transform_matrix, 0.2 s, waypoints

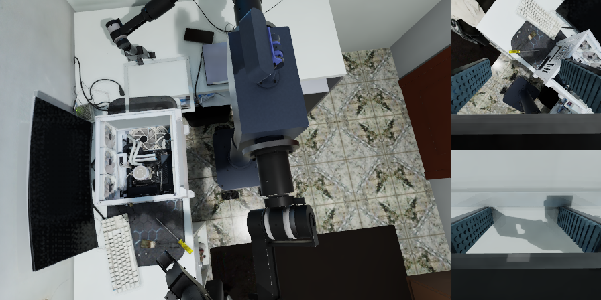R 522 -545 7, 1 -38 -92, 100 1 0, 83. L 303 492 541, 30 -2 -95, 60 -77 21, 84. Camera 152 318 1271, -2 -21 -98, -99 12 0
right matrix: -0.010 1.000 0.006 0.522 0.925 0.011 -0.380 -0.545 -0.380 0.002 -0.925 0.007; gripper: 0.083
left matrix: 0.738 0.604 0.301 0.303 0.638 -0.770 -0.018 0.492 0.221 0.205 -0.953 0.541; gripper: 0.084

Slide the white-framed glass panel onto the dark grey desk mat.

right matrix: -0.039 0.999 0.014 0.521 0.927 0.041 -0.373 -0.523 -0.373 -0.002 -0.928 0.007; gripper: 0.084
left matrix: 0.738 0.604 0.302 0.304 0.638 -0.770 -0.019 0.492 0.221 0.207 -0.953 0.541
